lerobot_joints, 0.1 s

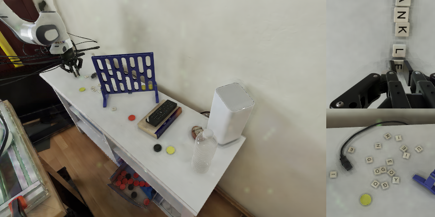R joints 65 55 -18 -104 33 153 115, 430 431 18, -1 -1 -100, 100 0 -1, 18. Camera 182 -579 569, 50 51 -70, 70 -71 -3
{"j1.pos": 64.6, "j2.pos": 54.8, "j3.pos": -18.3, "j4.pos": -103.9, "j5.pos": 32.5, "j6.pos": 153.2, "j7.pos": 114.8, "grip.pos": 20}

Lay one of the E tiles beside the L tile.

{"j1.pos": 64.4, "j2.pos": 55.6, "j3.pos": -17.8, "j4.pos": -103.1, "j5.pos": 32.8, "j6.pos": 153.6, "j7.pos": 114.8, "grip.pos": 0}
